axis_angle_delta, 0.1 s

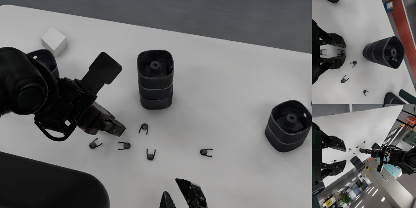R 363 -90 105, 82 50 -29, 54 -49 68, 34. L 535 83 14, 44 -26 -86, -52 -85 -1, 27. Camera -13 -144 951, 55 13 -83, 23 -97 0

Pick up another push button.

right position: 0.1 0.0 -0.1; rotation: -0.70 0.66 0.27 0.1; gripper: 3.4
left position: -0.3 -0.1 -0.1; rotation: -0.07 0.46 -0.88 1.0; gripper: 2.7
